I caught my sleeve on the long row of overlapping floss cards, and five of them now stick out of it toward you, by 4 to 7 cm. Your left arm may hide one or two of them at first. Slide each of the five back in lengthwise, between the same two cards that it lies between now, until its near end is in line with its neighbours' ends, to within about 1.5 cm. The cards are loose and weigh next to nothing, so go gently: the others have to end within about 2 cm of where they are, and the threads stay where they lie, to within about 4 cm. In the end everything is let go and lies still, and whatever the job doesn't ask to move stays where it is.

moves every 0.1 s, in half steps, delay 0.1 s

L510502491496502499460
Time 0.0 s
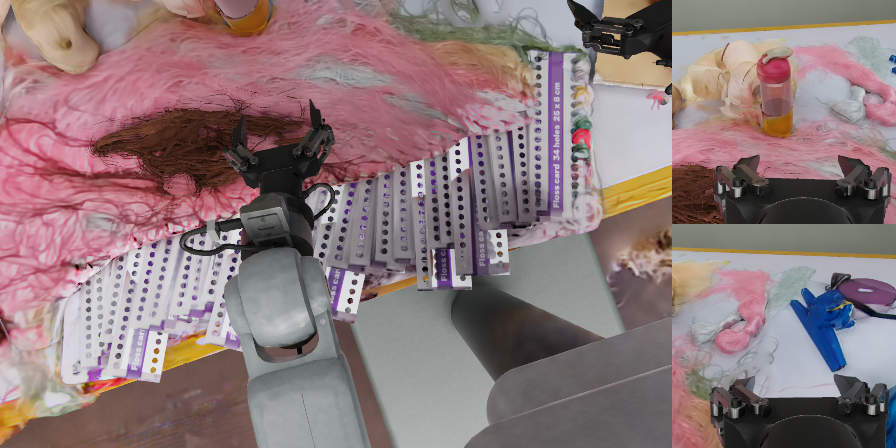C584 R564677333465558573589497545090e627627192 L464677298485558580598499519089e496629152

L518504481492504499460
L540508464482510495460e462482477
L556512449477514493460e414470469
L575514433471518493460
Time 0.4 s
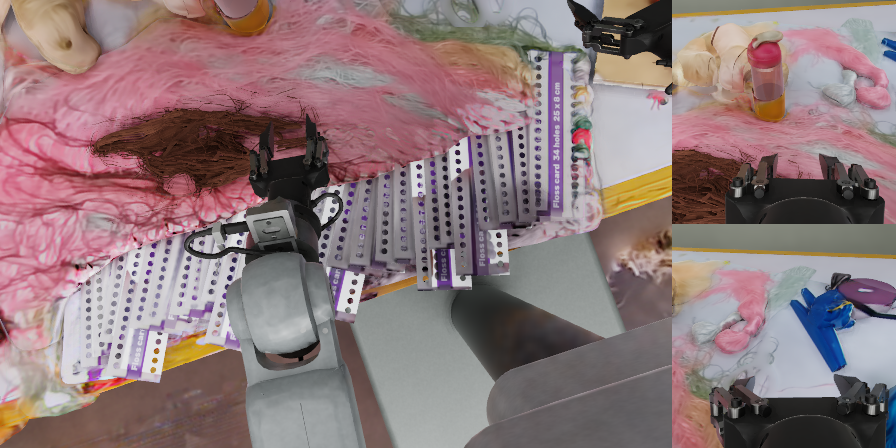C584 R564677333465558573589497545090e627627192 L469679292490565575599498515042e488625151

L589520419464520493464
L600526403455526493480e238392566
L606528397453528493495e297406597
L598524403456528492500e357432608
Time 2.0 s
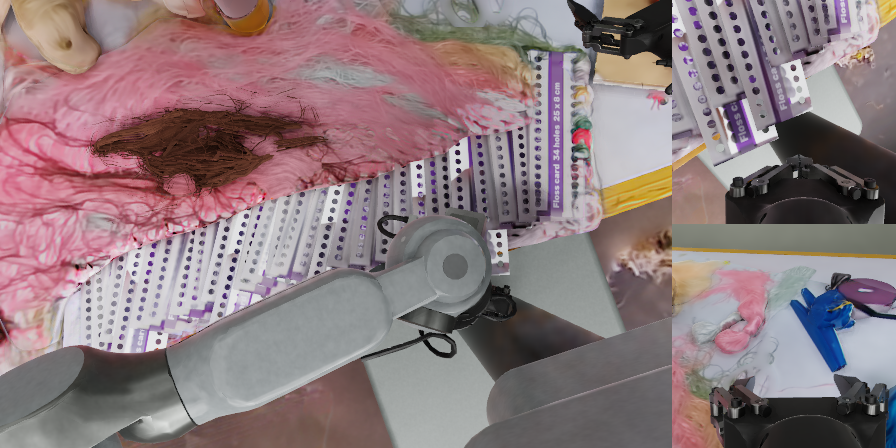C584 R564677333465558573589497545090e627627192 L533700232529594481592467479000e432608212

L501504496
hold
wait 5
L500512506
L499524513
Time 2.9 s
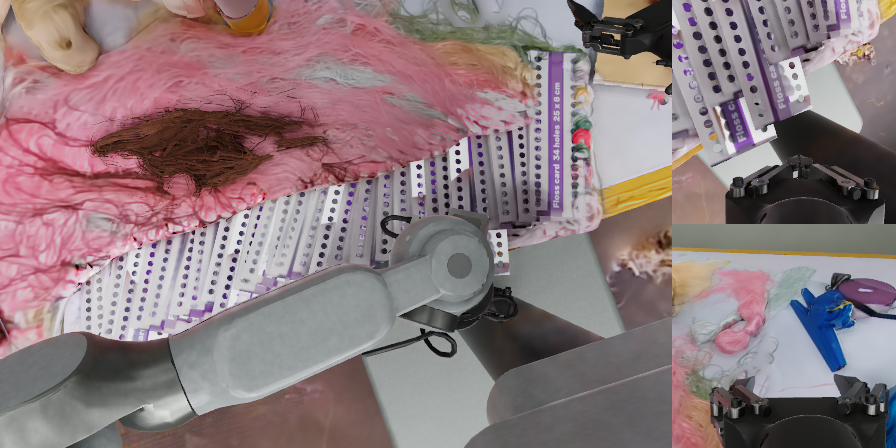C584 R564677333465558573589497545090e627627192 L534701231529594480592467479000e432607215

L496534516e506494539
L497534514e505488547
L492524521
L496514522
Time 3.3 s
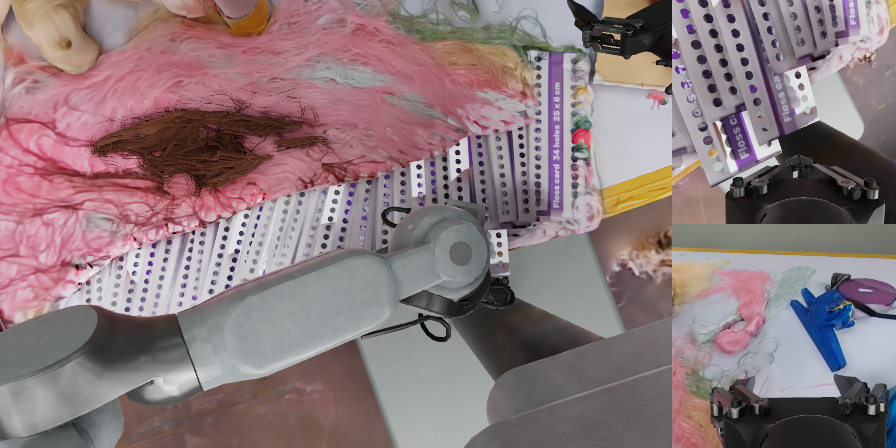C584 R564677333465558573589497545090e627627192 L534707234529594480592467479000e433606221

L499506530e506482545
L498504538e506474556
L491506550
L492508548
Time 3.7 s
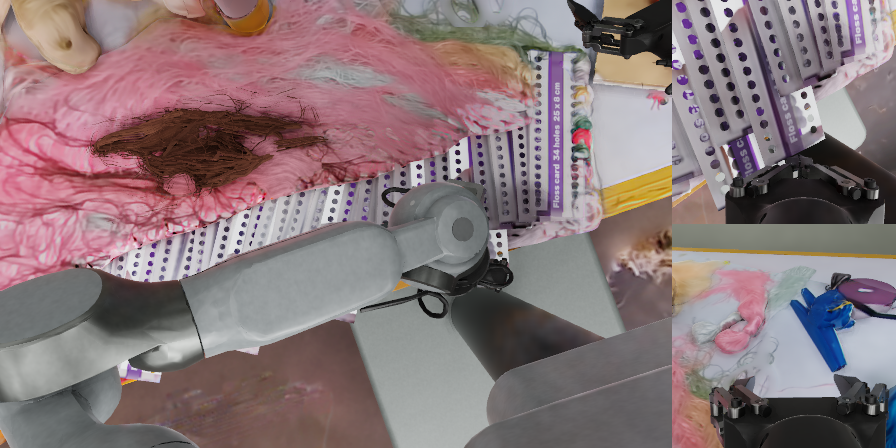C584 R564677333465558573589497545090e627627192 L534708241529594480592467479000e434603229

L494504554e511476549
L494498560e512468558
L490500554
L491506539
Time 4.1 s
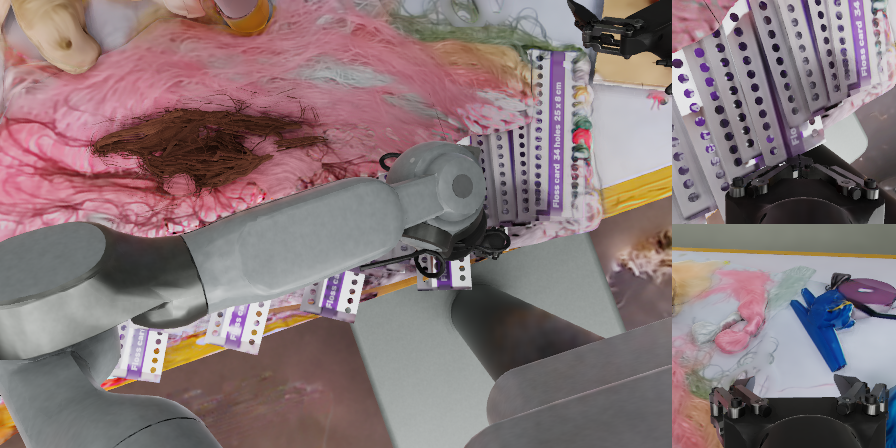C584 R564677333465558573589497545090e627627192 L533708251529594480592467479000e436599238

L495500509e505474532
L495492490e497466531
L492482460
L493474441
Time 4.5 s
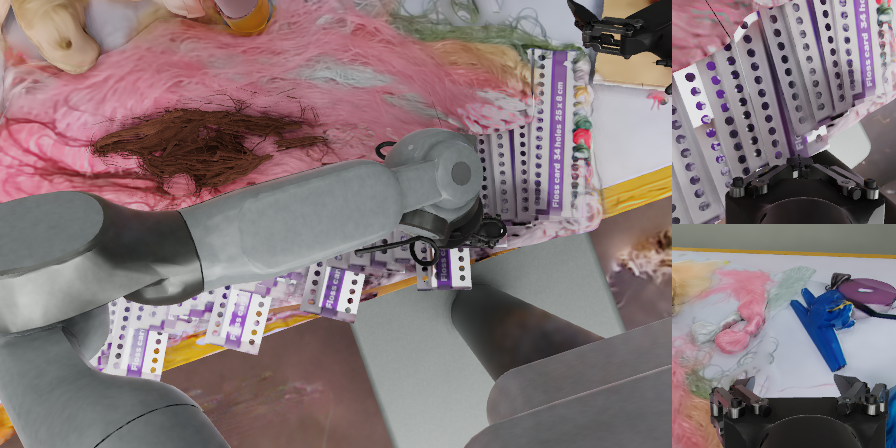C584 R564677333465558573589497545090e627627192 L532708252529594481592468479000e436594242

L474472417e464468475
L458476402e454460463
L449490410
L454502426
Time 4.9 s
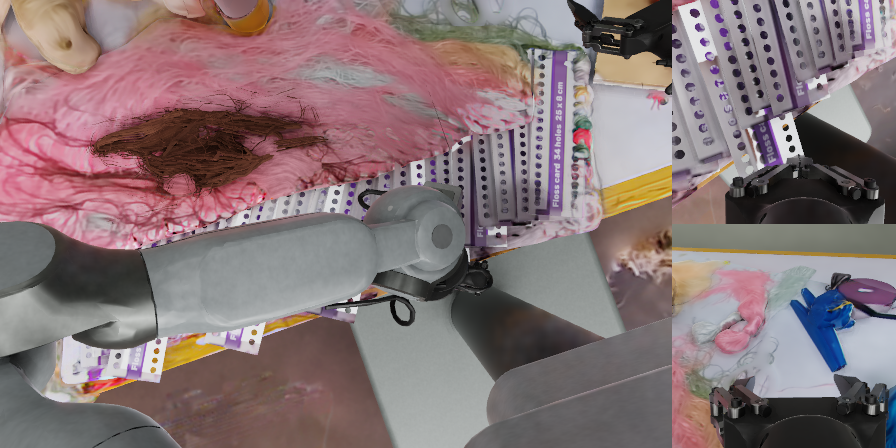C584 R564677333465558573589497545090e627627192 L526704237528594481592468479000e429589237

L466510461
L479512477e494484504
L491506495e502486516
L492504499
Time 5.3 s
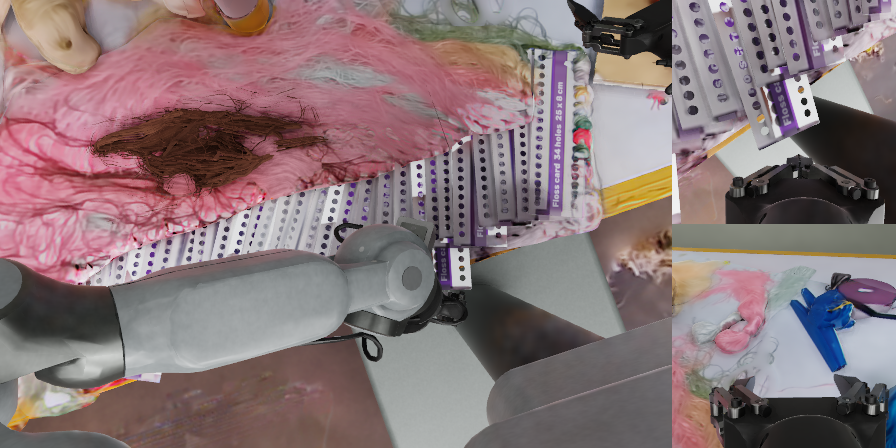C584 R564677333465558573589497545090e627627192 L520705229529594480592467479000e425586232

hold
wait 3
L502502507
L501506515
L499504530
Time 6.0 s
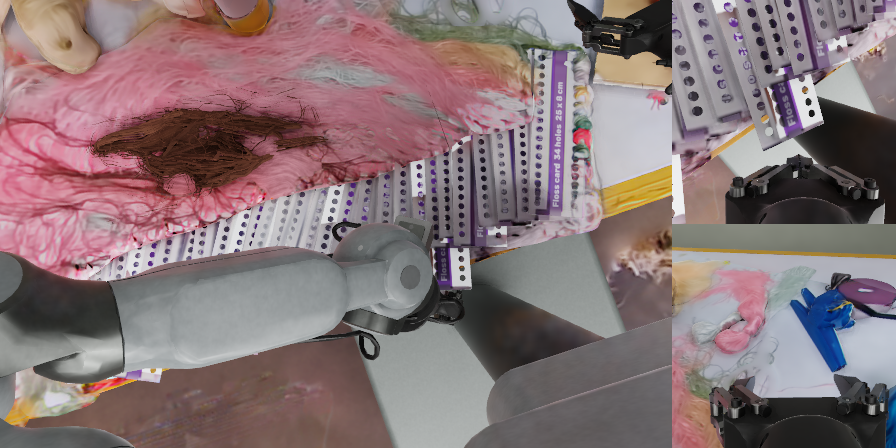C584 R564677333465558573589497545090e627627192 L520706230529594480592467479000e426585234

L497504540e513484537
L498504551e518478548
L492506553
L492506553
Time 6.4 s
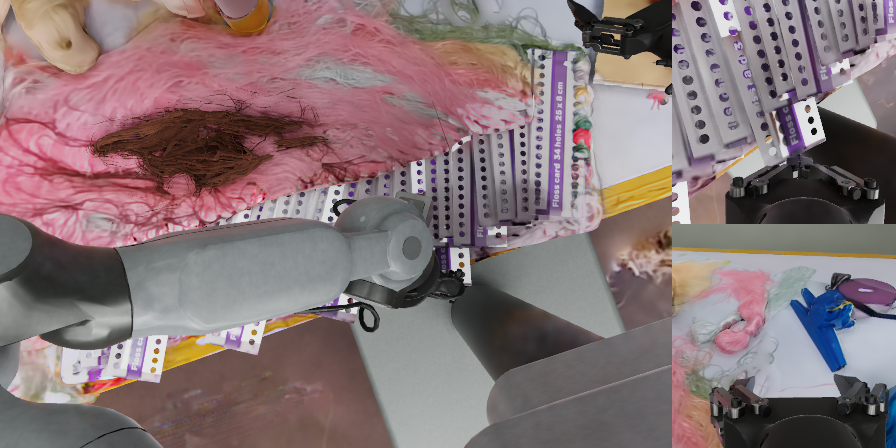C584 R564677333465558573589497545090e627627192 L520707237529593480592467479000e428583240

L494506554
L498504551e519480540
L496504543e522476543
L492500514
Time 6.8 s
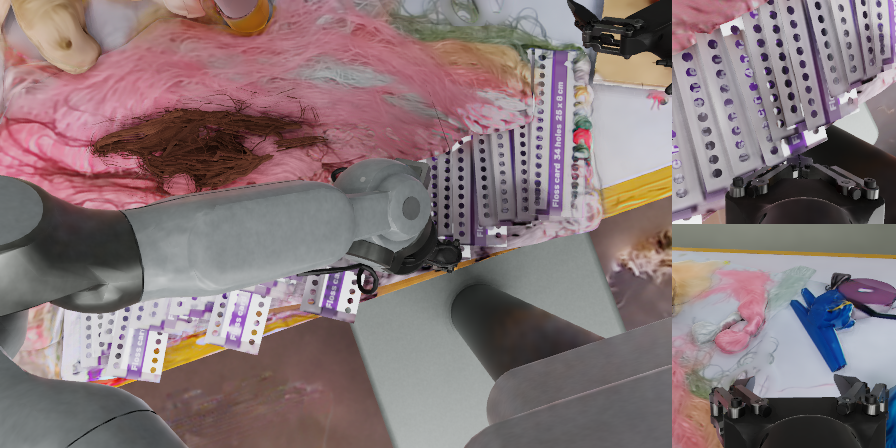C584 R564677333465558573589497545090e627627192 L520708246529593480592467479000e431581245

L493496484
L514494475
L531496482e520500525
L557502490e538512540
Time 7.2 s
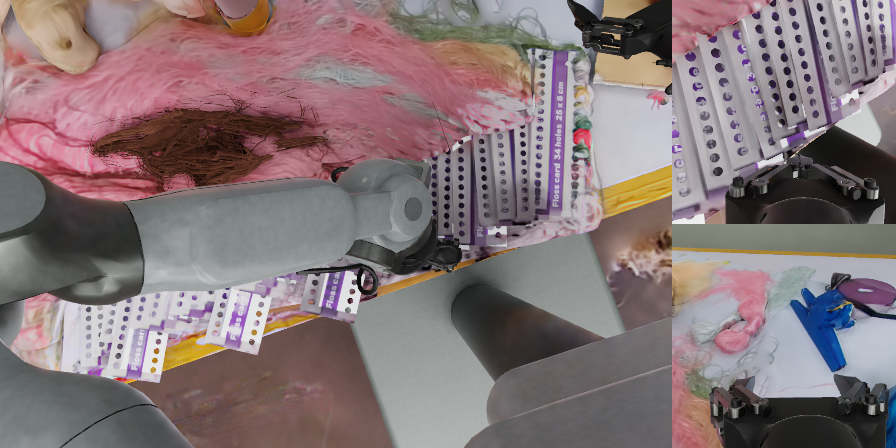C584 R564677333465558573589497545090e627627192 L522707245529594480592467479000e434580249

L565506497
L562508505
L551508511
L532506510
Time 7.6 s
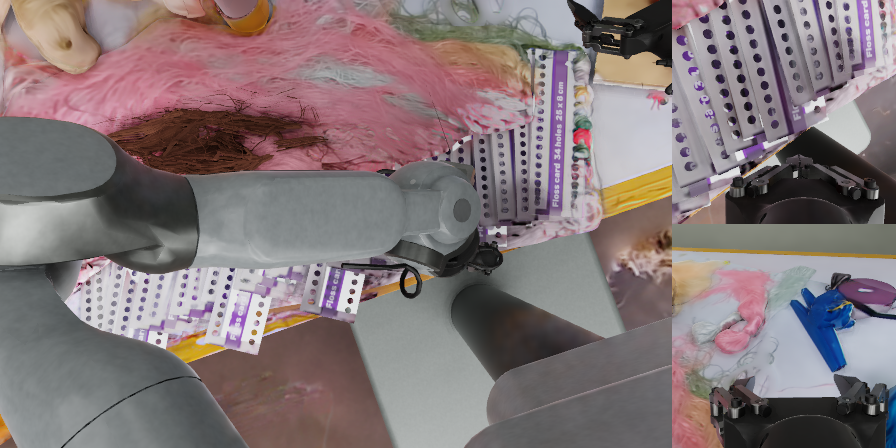C584 R564677333465558573589497545090e627627192 L532708245528594480592467479000e440583255

L521504508
L509502504
L506500502
hold
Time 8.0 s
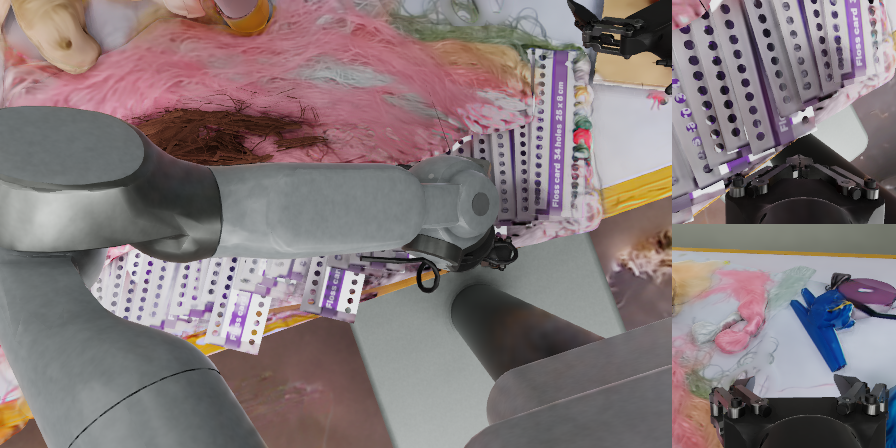C584 R564677333465558573589497545090e627627192 L535709246529594480592467478000e443585257

hold
L511504511
L520508521
L514508529
L507506533
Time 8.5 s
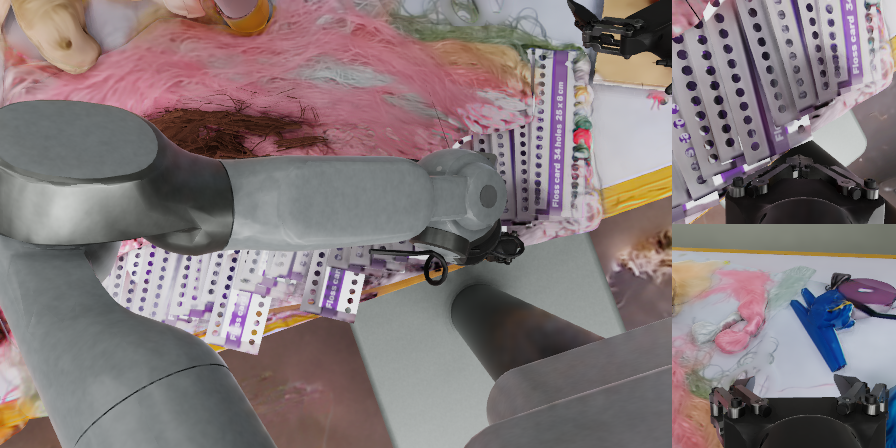C584 R564677333465558573589497545090e627627192 L538710249529594480592467479000e445586258

L500504532
L500502532
L498496512
L495492490e498486506
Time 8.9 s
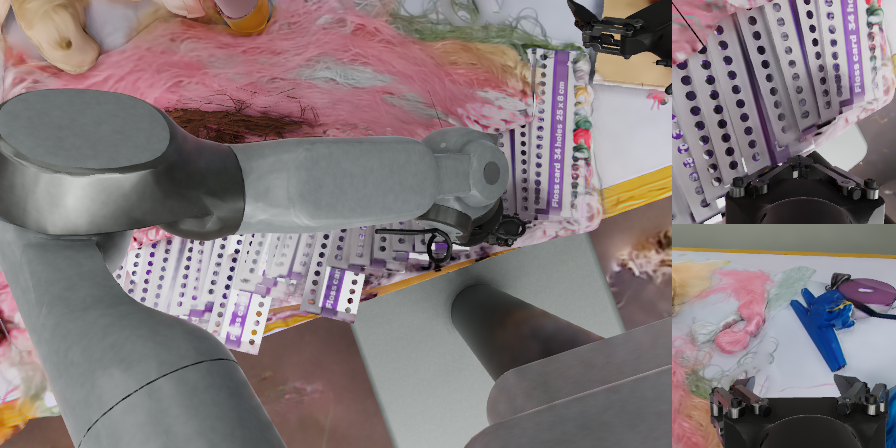C584 R564677333465558573589497545090e627627192 L538711254529594480592467479000e447586259

L487482467e484480496
L475474454
L450468442
L430466432
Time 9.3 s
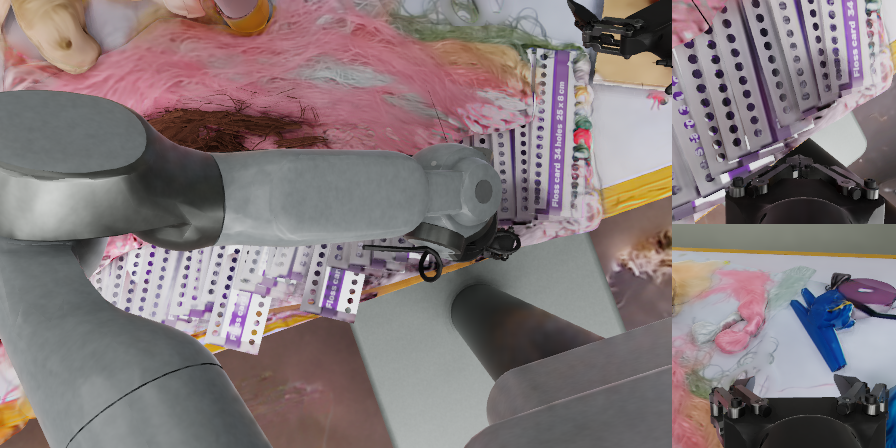C584 R564677333465558573589497545090e627627192 L533707247529594481592467479000e441581256

L412470429
L407472430
L399478433
L397480434
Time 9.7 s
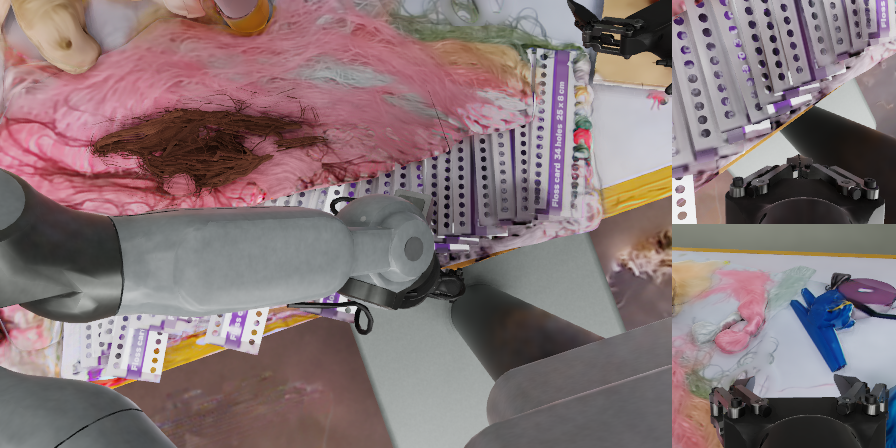C584 R564677333465558573589497545090e627627192 L517702235529594481592467478000e429573245

L394484442
L392486447
L387494454
L385498460
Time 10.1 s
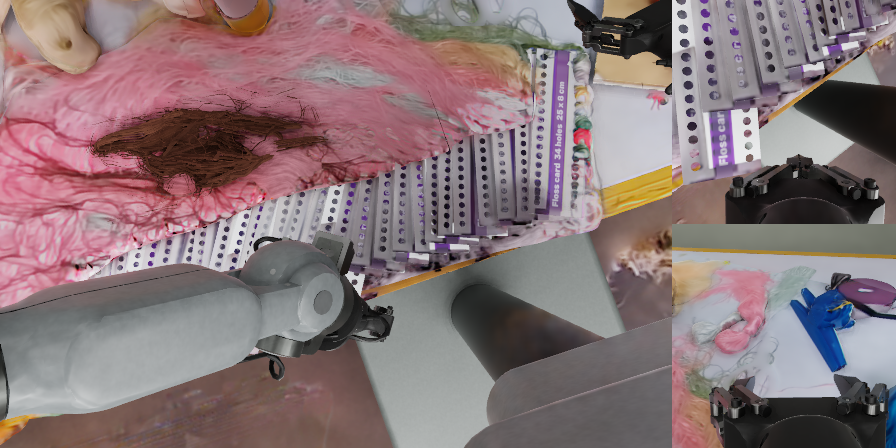C584 R564677333465558573589497545090e627627192 L496699224529594480592467478000e417563228

L400506476
L416510489
L444508500e500478506
L463508501e505482526
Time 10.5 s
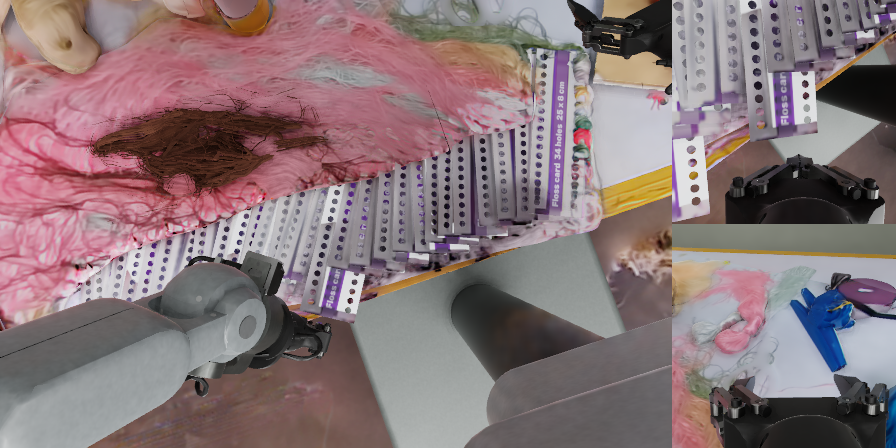C584 R564677333465558573589497545090e627627192 L478700220529594480592467479000e413556216

L484504502
L493502497
hold
hold
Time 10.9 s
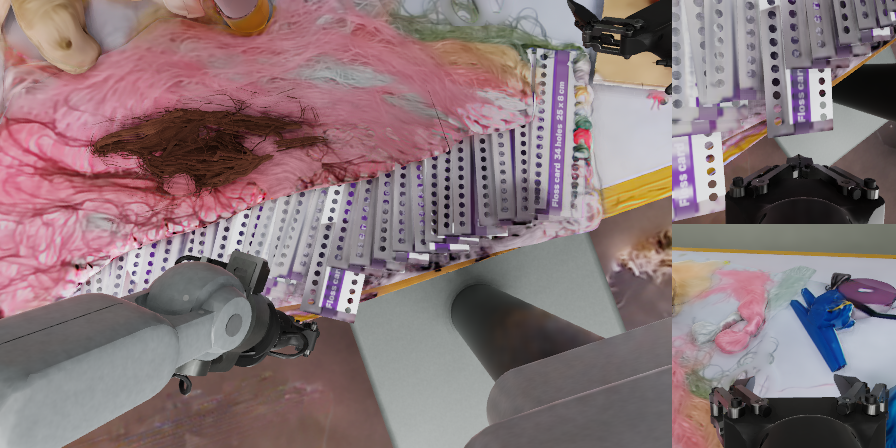C584 R564677333465558573589497545090e627627192 L475701220529594480592467479000e414554219

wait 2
L498502510
L496504520
L498506532
L505506536e516498553
L511508545e522500564
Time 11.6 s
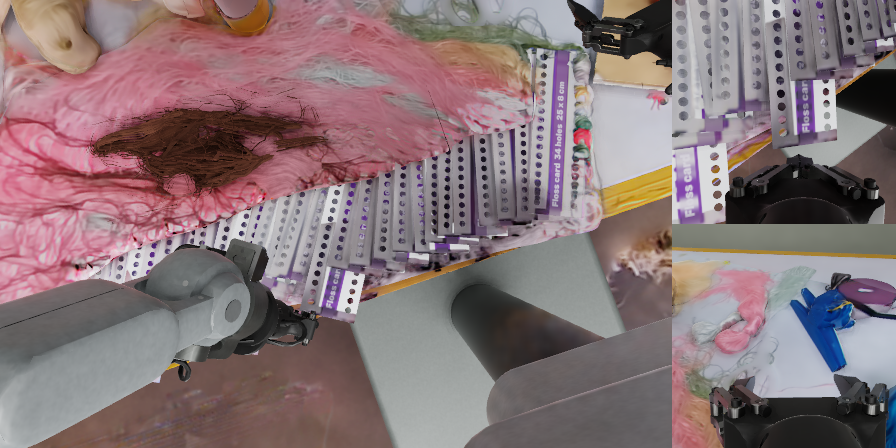C584 R564677333465558573589497545090e627627192 L475702225529594480592467479000e415554222

L508510552
L508510557
L510508557
L509506549e524502548
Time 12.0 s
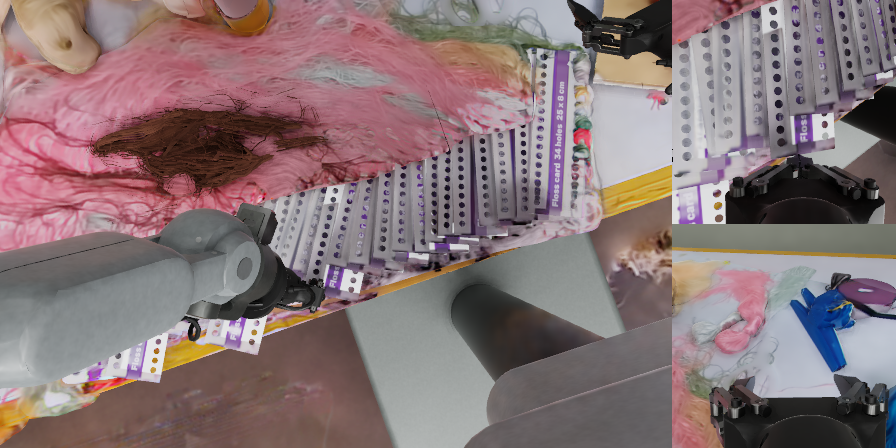C584 R564677333465558573589497545090e627627192 L477703235529594480592467479000e419555233

L507508542e526498549
L498500512
L488492487
L480480462
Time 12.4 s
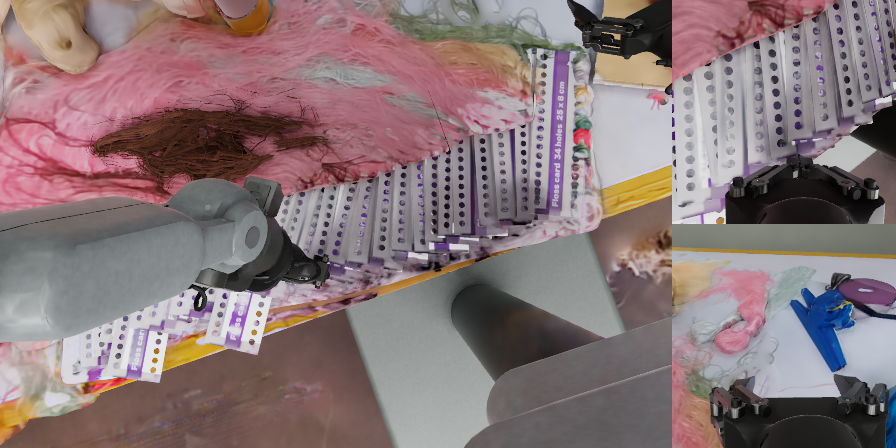C584 R564677333465558573589497545090e627627192 L478704240529594480592467479000e422554239

L477472455e487466473
L456470436e482458457
L434472421
L413482415
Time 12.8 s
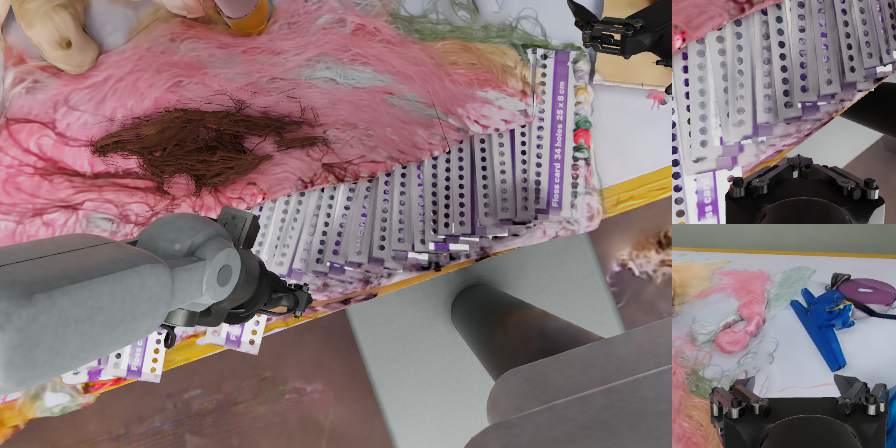C584 R564677333465558573589497545090e627627192 L471699230529594480592467478000e419547231

L407486419
L395498427
L390506434e482492414
L401514455e483508423
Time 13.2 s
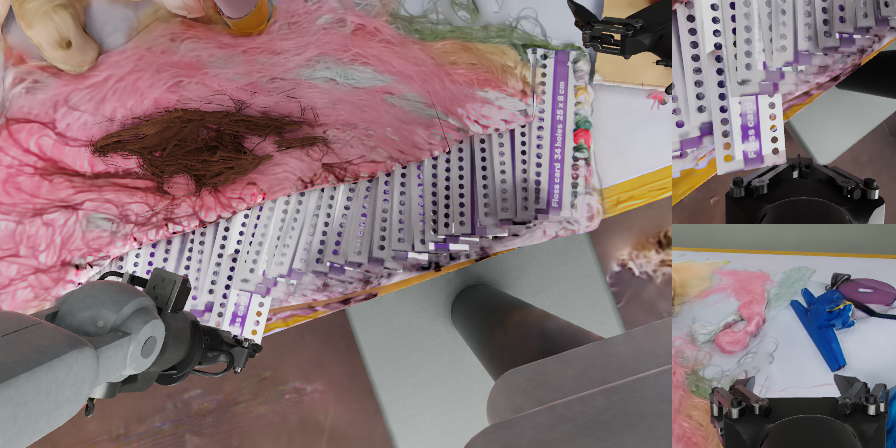C584 R564677333465558573589497545090e627627192 L452697214529593480591466478000e414541217

L418520473
L445518492
L464516494e495518474
L486508499e495514474
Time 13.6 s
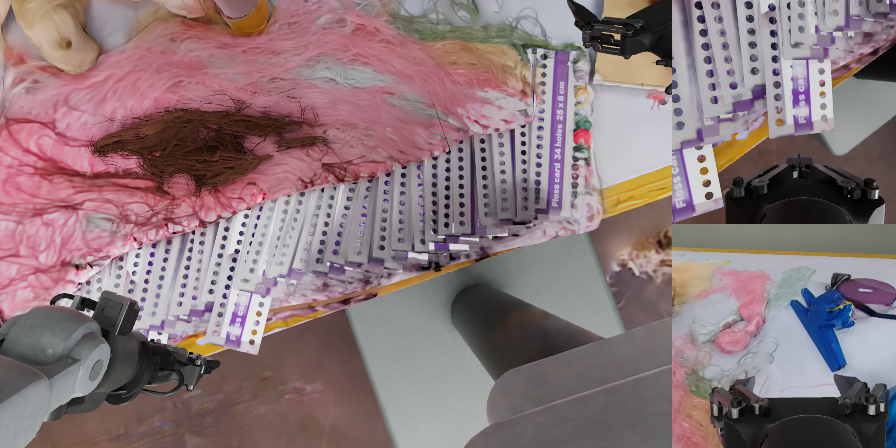C584 R564677333465558573589497545090e627627192 L438700209529594480592467478000e412543208

L495504502
hold
hold
hold
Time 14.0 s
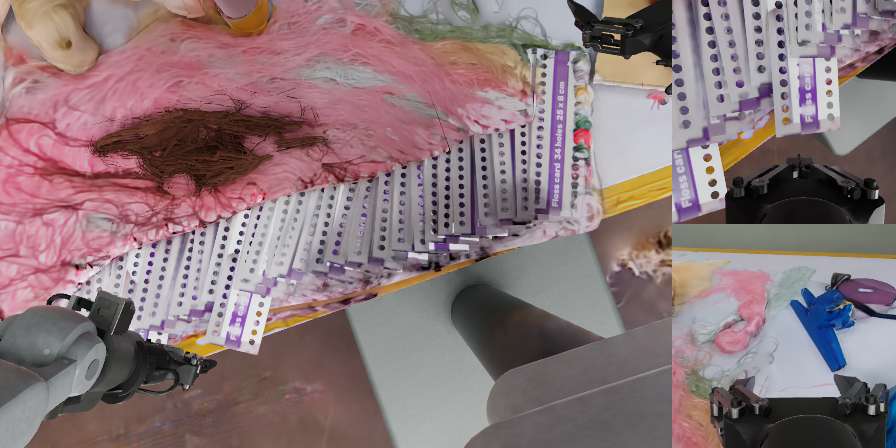C584 R564677333465558573589497545090e627627192 L437700210529594480592467479000e412545206

L504506506
L506510513
L507508526
L505506536
L508508550e504514529
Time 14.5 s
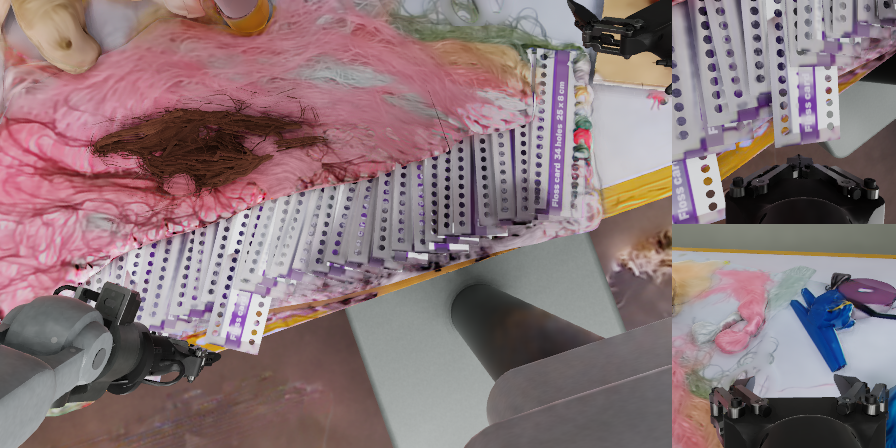C584 R564677333465558573589497545090e627627192 L439702213529594480592467479000e412546209

L512512558e506518541
L513510565
L511508565
L508508557
